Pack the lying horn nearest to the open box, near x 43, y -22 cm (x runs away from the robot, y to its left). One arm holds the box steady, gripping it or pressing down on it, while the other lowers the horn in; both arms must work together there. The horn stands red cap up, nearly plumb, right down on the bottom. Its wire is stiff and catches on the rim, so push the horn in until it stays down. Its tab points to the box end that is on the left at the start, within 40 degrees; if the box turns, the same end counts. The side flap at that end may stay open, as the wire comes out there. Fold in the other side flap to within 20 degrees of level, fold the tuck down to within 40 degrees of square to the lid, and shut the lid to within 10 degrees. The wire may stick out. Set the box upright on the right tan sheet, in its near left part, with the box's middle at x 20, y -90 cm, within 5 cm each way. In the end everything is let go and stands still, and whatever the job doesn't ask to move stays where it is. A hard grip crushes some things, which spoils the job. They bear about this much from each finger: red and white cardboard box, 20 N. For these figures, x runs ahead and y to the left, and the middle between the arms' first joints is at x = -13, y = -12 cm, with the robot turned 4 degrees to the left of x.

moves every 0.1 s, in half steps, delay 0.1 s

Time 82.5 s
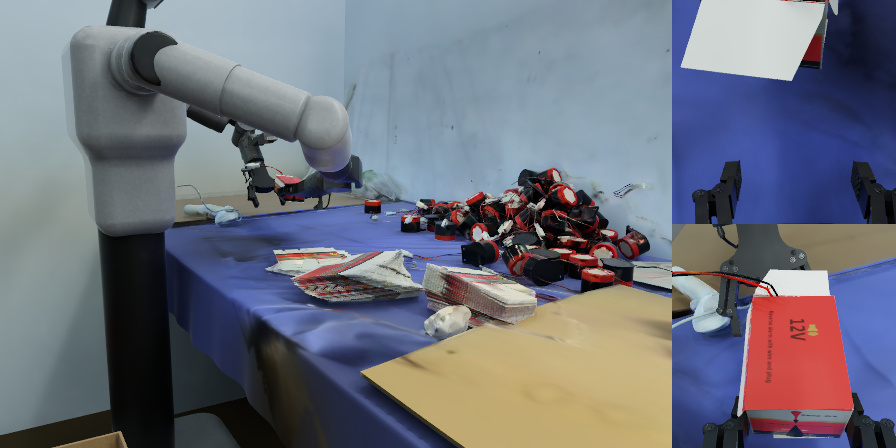C510 R473549621460527588592513538058e491506487 L455561644535571439413500450072e364476667

R551458484512522517500e468546454
R563462474508524515500e464544450
R572464463507526514500e460542448
R582466452507528514500e457536445
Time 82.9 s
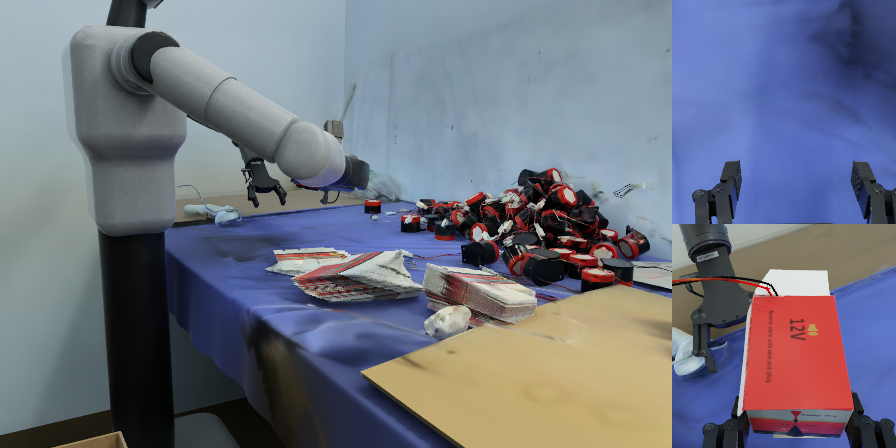C510 R485541617472517594595521525058e485515478 L455561644535571439413500450072e364476667

R588474440504528511500e454532443
R593480429501528507500e452526442
R594484416499530506500e450520441
R592488406497530505500e449512439
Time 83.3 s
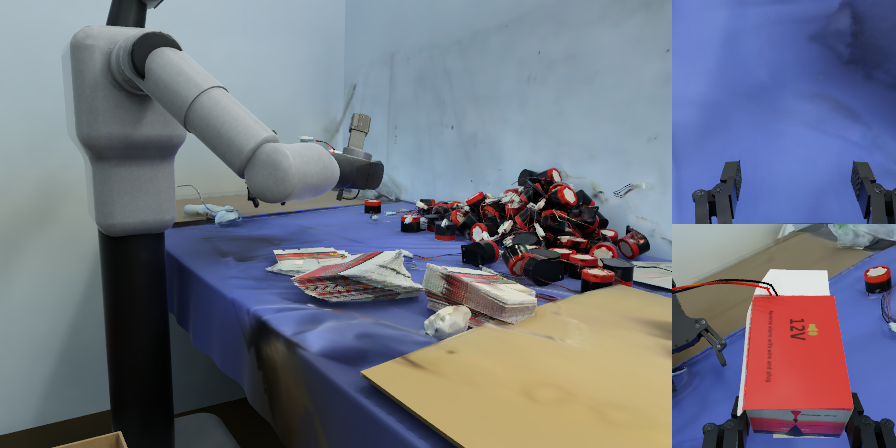C510 R503536604490514599596528506058e476520466 L455561644535571439413500450072e364476667

R589492398495530502500e448506441
R586494392492528498500e451500444
R578494389490526498500e453494445
R570492387488526497500e456488448
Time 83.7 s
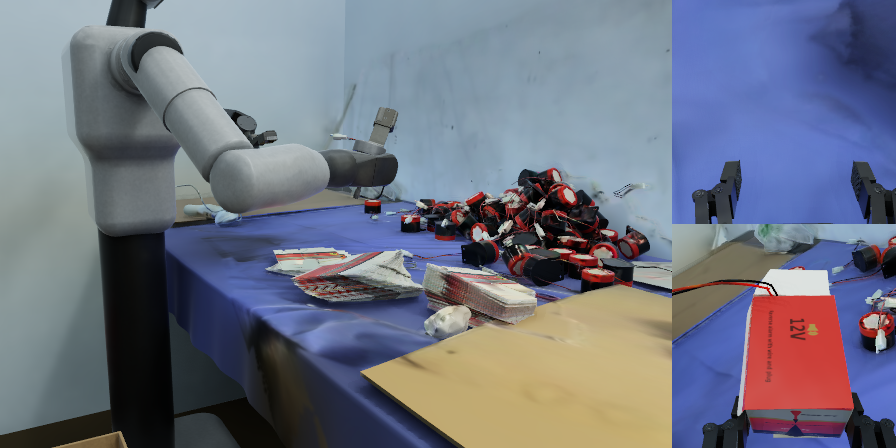C510 R521534583510518598595528485058e466521454 L455561644535571439413500450072e364476667

R562490390486524496500e457482449
R554488393486522493500e462478454
R547484399484518492500e467474458
R540482406482516492500e469472461
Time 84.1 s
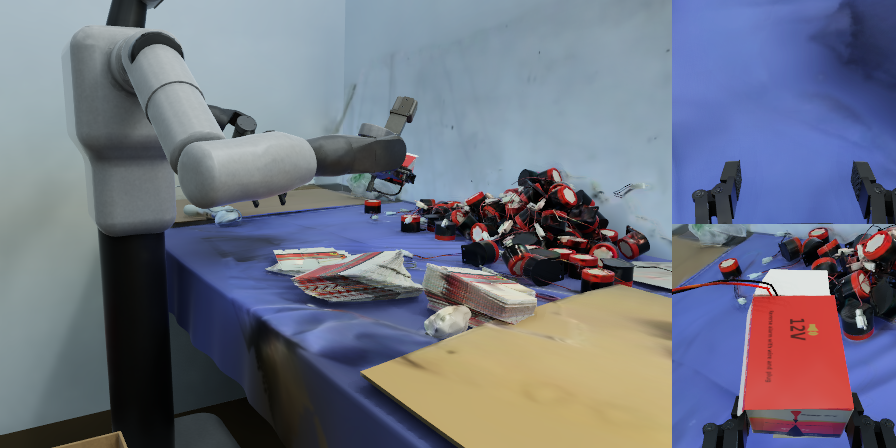C510 R533532561526527593592523468058e458517445 L455561644535571439413500450072e364476667

R533478416482516492500e474472466
R527478424484514492500e477472469
R521478432484510492500e480472473
R516480441484508492500e484472477
